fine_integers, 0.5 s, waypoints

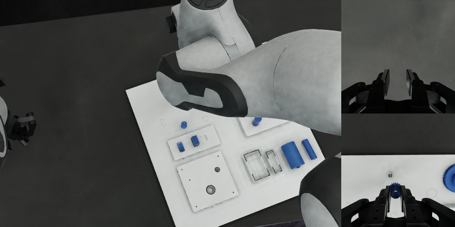R 547 -105 87, 1 0 -100, 17 -98 1, 14. L 430 290 181, 0 0 -100, 18 -98 0, 26. Camera 157 26 1007, 31 -6 -95, -18 -98 0
54679,-10478,8680,31240,2754,158,1408,42987,29032,18116,31282,2819,-41,2583

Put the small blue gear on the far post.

55695,-10145,7745,31264,2863,-12,33,42956,29064,18108,31283,2814,-52,2623
